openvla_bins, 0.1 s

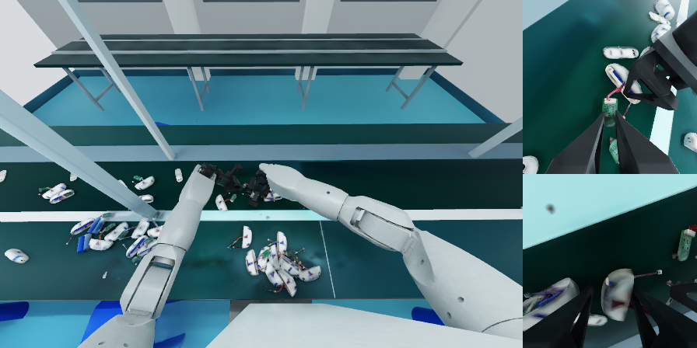R -25 103 870, -19 52 83, -93 -36 1, 55. L -109 69 865, 64 36 67, 43 56 -71, 17. Base. Head 0 54. Camera 791, 0 -58 -81

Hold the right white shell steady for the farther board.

128 128 128 128 128 128 157 129 128 128 128 128 128 43 128 128 128 128 128
